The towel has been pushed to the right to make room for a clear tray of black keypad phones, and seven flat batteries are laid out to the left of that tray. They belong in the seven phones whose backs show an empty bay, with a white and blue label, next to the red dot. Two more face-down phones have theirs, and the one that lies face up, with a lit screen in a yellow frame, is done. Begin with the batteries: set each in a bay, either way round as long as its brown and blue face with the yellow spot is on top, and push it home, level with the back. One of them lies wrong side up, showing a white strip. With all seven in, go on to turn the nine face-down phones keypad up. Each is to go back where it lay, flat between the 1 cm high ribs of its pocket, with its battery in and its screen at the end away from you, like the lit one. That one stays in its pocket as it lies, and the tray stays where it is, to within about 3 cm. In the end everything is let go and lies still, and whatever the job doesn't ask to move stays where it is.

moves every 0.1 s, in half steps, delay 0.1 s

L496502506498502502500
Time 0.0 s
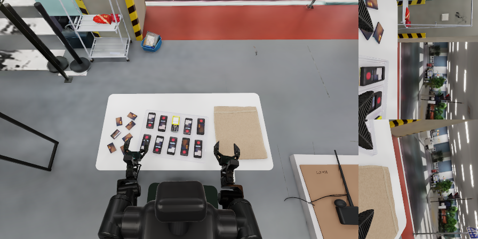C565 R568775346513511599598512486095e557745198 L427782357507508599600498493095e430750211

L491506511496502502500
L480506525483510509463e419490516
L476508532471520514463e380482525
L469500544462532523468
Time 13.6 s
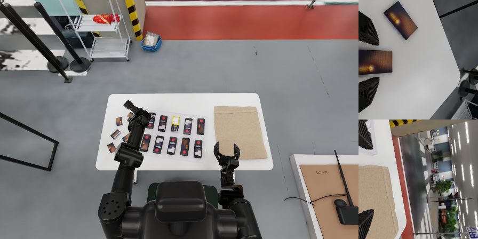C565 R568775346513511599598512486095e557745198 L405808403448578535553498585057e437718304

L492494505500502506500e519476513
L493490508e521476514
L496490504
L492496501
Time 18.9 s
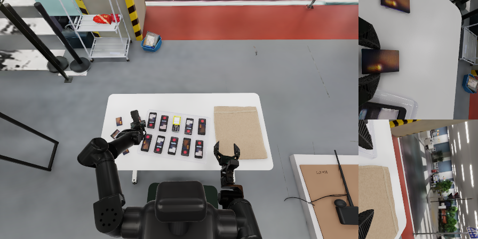C565 R568775346513511599598512486095e557745198 L418805391478576562596507526043e404689305

L500500500500500500500
L500500500500500500500
hold
L496498502
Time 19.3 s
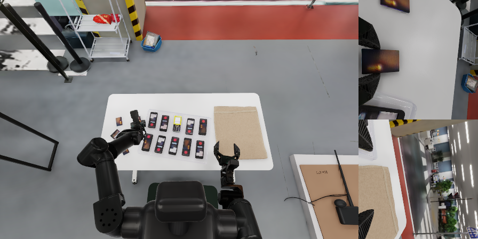C565 R568775346513511599598512486095e557745198 L418805390477576561596508526043e404688305

L496498502
L496498502
L496498502
L496498502
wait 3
L498488504500500500490
L500476506
L503454512498502498490
L505442516496504496490
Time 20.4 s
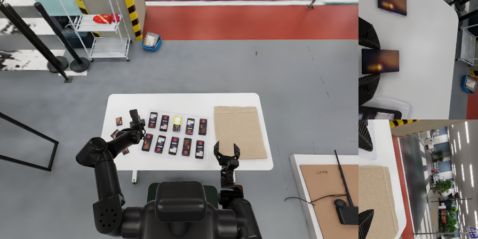C565 R568775346513511599598512486095e557745198 L417802391478577560597509525043e403685305

L506424531498502494490
L509418537499502492490
L513416547499504492490
L508418553497504492490
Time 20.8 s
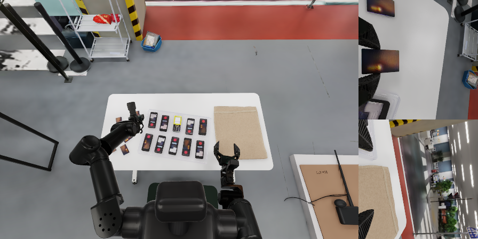C565 R568775346513511599598512486095e557745198 L418787396483579558597505522043e402676304

L510426555498504494490
L512434553500504494490
L513456537498504494490
L508468531
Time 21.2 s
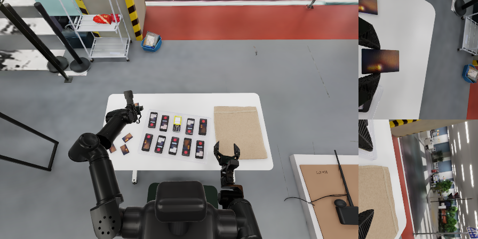C565 R568775346513511599598512486095e557745198 L420776405488581557598501519043e404670305

L507484517
L508492507
L506498500
L506498500
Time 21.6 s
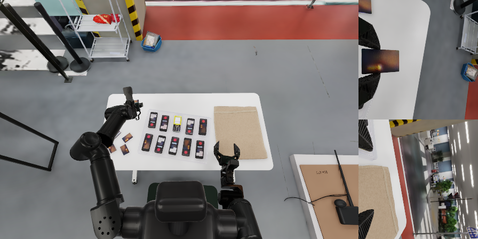C565 R568775346513511599598512486095e557745198 L420773407488581557598501519043e405670305

L506498500
L506498500
L506500500
hold
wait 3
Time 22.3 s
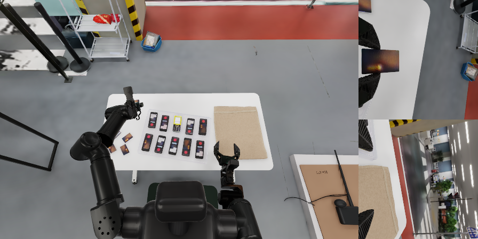C565 R568775346513511599598512486095e557745198 L421773407488581557598501519043e405670305

L504504498498502498490e498504500
L516512495498504498490e494514500
L527522490498508498490e488528497
L541534483496512496490e484542495
L549538482496512496490e480554493
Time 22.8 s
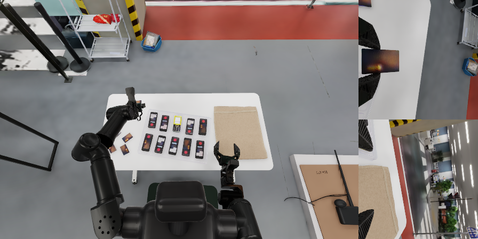C565 R568775346513511599598512486095e557745198 L426777406493582557599500513043e403675305

L553536484500512496490e479562490
L549530486502512494490e475568484
L539522491502510494490e475570480
L524514498504508494490e478572476
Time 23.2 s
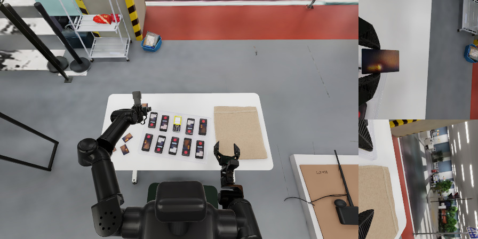C565 R568775346513511599598512486095e557745198 L435782404499581558600499503043e399687302

L510508503508504497490e480570472
L492504503508500499490e480566470
L480498505508498501490e484560471
L469494508508496501490e486552471
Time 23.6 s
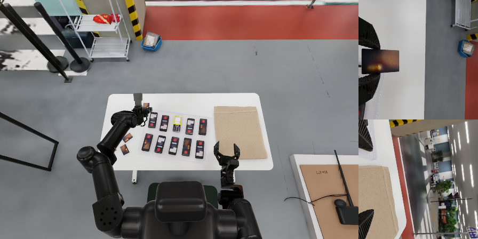C565 R568775346513511599598512486095e557745198 L434781406500577564600499501043e396700297

L468496506508496501490e490542475
L472498504506496500490e491530479
L480500501e497518488
L492500499e498508496
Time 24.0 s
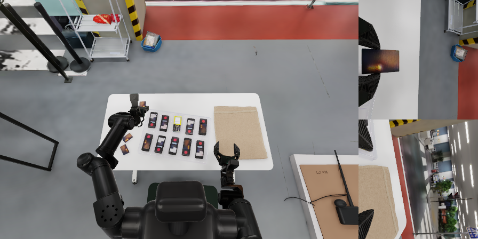C565 R568775346513511599598512486095e557745198 L429780407498574567600500503043e394706293

hold
L498504498
L498504498
hold
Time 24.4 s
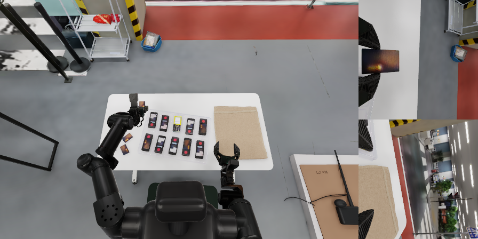C565 R568775346513511599598512486095e557745198 L429780407498574567600500503043e394707293

hold
hold
L509510491502500502504
L517520481502502500500
L541548461500510500500
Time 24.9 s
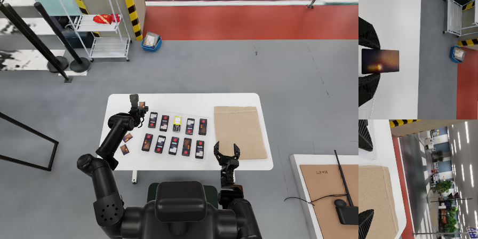C565 R568775346513511599598512486095e557745198 L431782406498574568600500502043e393709291

L550564449500512500500
L559578438500514500500
L557578440500516500500
L539564455498512500500
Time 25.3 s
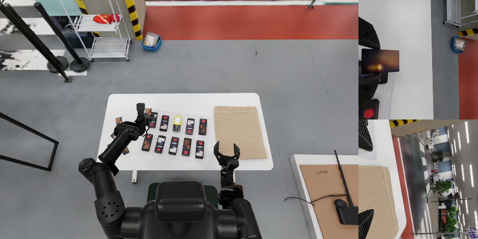C565 R568775346513511599598512486095e557745198 L441795396505572569600500492043e393714288

L524548472500508500500
L513522489
L505512492
hold
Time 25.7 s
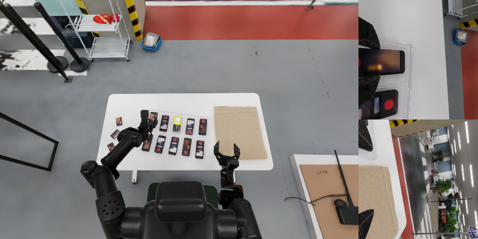C565 R568775346513511599598512486095e557745198 L444801392507573568599500489043e394718286

hold
L503506508
L503514516
L503518516
L501516512
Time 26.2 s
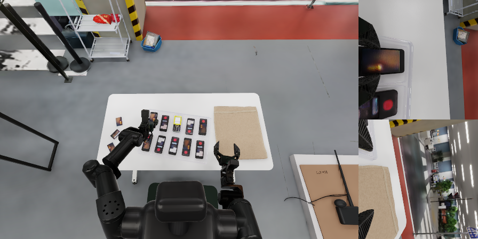C565 R568775346513511599598512486095e557745198 L445803394508572568599500489043e395718287

L500512504
L500510500
L500506498498500500514
L500504498498500500510
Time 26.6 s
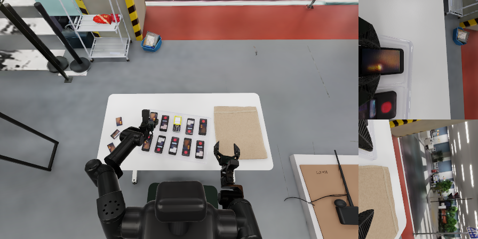C565 R568775346513511599598512486095e557745198 L445805395508573568599500489045e397719288

L498502500500500500507
hold
hold
hold
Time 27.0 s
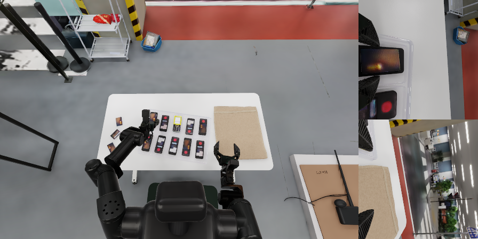C565 R568775346513511599598512486095e557745198 L445805395508572569599500489052e397719288

hold
L498486500
L498472500
L501464512
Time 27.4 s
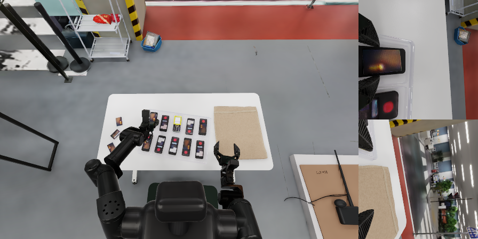C565 R568775346513511599598512486095e557745198 L445803394508573568599500489052e396718288

L503466520
L501476514500500500466
L501488508500500500466
L502502504502498500474
